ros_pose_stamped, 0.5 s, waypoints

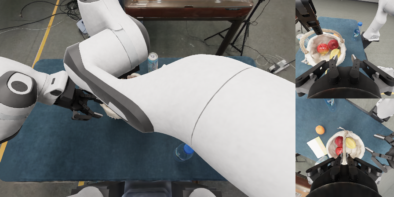R 448 87 320, -1 0 -100, -49 87 0, 12. L 352 174 275, -5 -67 -74, -100 -3 9, 50. Camera 131 -24 854, 41 2 -91, 1 -100 -2
right_pose: {position: {x: 0.4479, y: 0.0871, z: 0.3199}, orientation: {x: 0.251, y: -0.968, z: 0.000, w: 0.004}}
right_gripper: {position: 0.0119}
left_pose: {position: {x: 0.3515, y: 0.1736, z: 0.2755}, orientation: {x: 0.681, y: -0.636, z: 0.227, w: 0.282}}
left_gripper: {position: 0.0497}

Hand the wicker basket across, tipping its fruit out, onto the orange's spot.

right_pose: {position: {x: 0.4476, y: 0.0874, z: 0.3199}, orientation: {x: 0.251, y: -0.968, z: -0.001, w: 0.004}}
right_gripper: {position: 0.0000}
left_pose: {position: {x: 0.3559, y: 0.1453, z: 0.2357}, orientation: {x: 0.676, y: -0.646, z: 0.212, w: 0.284}}
left_gripper: {position: 0.0500}
